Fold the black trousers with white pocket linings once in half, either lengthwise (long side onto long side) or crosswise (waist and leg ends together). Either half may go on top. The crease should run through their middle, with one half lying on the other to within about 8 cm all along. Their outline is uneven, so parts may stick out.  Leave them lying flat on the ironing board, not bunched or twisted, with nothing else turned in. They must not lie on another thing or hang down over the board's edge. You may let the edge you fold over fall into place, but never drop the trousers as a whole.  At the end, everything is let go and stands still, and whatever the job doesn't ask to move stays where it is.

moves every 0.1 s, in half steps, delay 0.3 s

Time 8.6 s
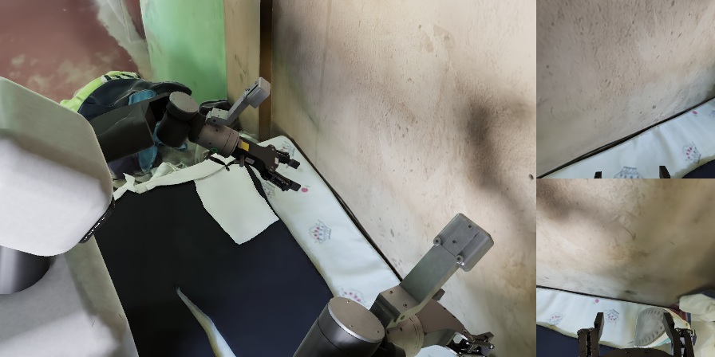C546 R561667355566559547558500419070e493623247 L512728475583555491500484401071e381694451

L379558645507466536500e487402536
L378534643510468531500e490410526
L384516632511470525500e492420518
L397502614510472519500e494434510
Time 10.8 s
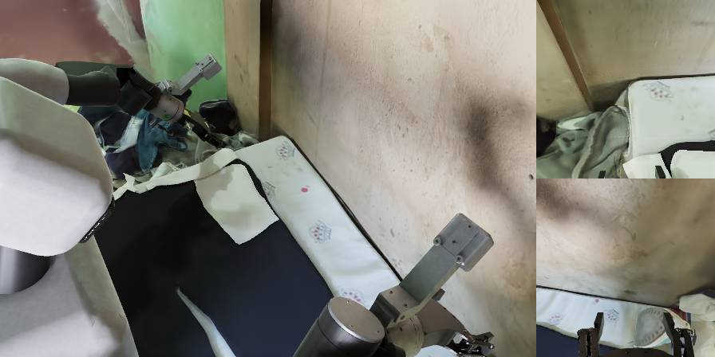C546 R561667355566559547558500419070e493623247 L469748530559575529545500410061e375660464

L501510510503500490500
L501510507502500492500
L499512506504500493500
L501510510505500491500
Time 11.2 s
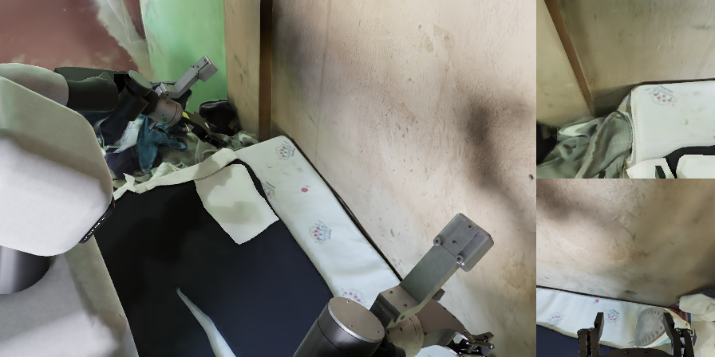C546 R561667355566559547558500419070e493623247 L470749532564570532544500410061e375662463

L501512507502500492500
L501510507502500492500
L502510508505500491500
L501510507504500493500
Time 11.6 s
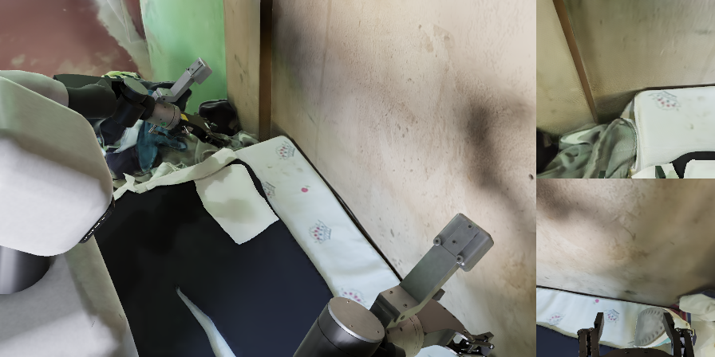C546 R561667355566559547558500419070e493623247 L470751534568566534544500410061e375666463

L501514503
L500514500
L501512498
L501512498
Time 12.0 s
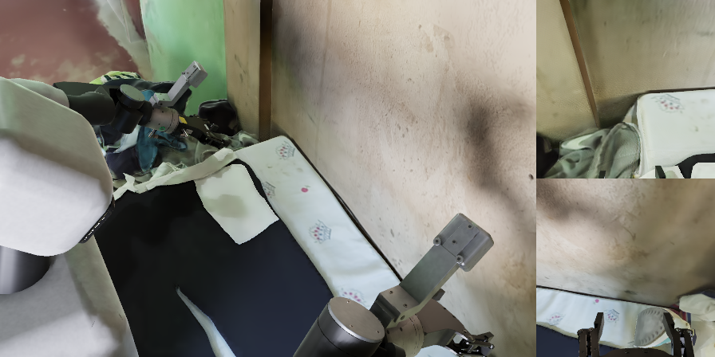C546 R561667355566559547558500419070e493623247 L470753535570562535544501410061e375669462

L503514499
L501512498
L501512498
L501514498
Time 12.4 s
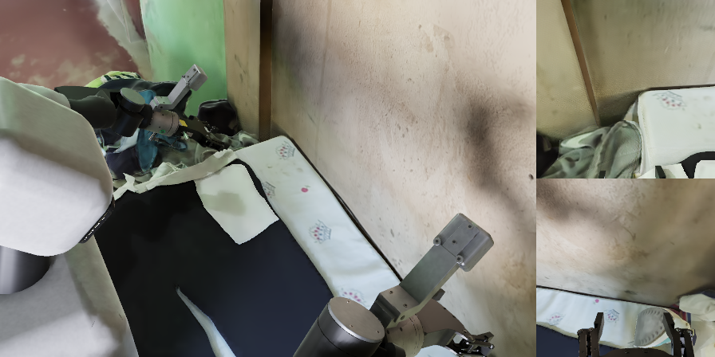C546 R561667355566559547558500419070e493623247 L470755535570562535544501410061e376671462

L501512498
L503512499
L503514499
L499514497
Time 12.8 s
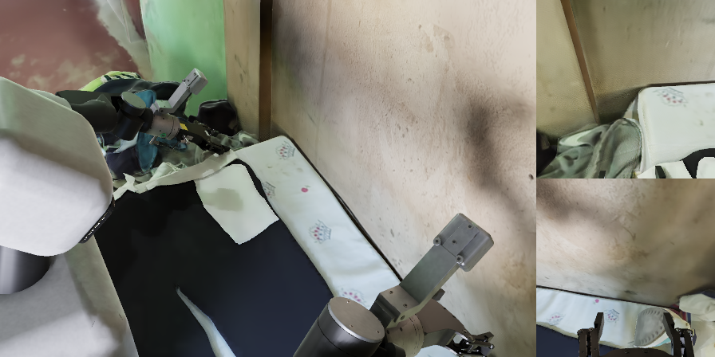C546 R561667355566559547558500419070e493623247 L470757535571562535544501410061e377674461

L500500500
L500500500
hold
hold
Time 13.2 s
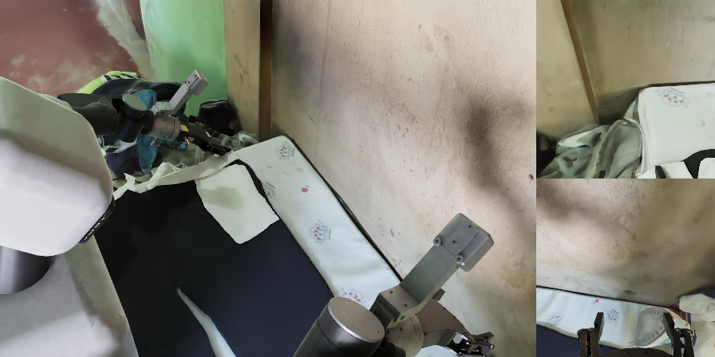C546 R561667355566559547558500419070e493623247 L471758536571561535544500410061e377675461

L498504499500500500460
L498504499500500500460
L498504499500500500460
L498504499500500500471
